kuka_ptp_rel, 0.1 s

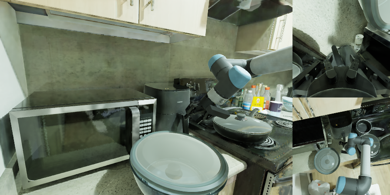R joints -200 -63 75 44 -288 6, 661 -18 166, 61 11 -79, 24 92 31, 62. Camera 171 486 407, 88 -44 -21, -44 -90 3

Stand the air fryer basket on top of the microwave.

PTP_REL {A1 -0.23, A2 -0.20, A3 0.26, A4 -1.98, A5 -0.29, A6 -3.31}
GRIP(61.5)
